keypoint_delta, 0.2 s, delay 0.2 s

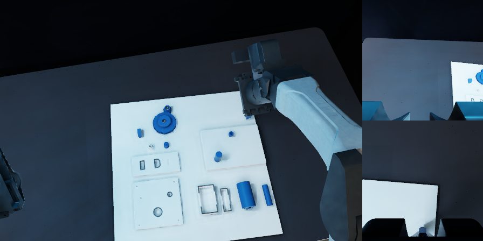R 177 729 361, -9 91 41, 98 1 20, 9. L -287 518 126, -19 63 75, 97 1 23, 31. Camera 769, 0 91 42, 100 0 0

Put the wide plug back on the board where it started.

R499506501508499503490499499 L500500500496500499504500501
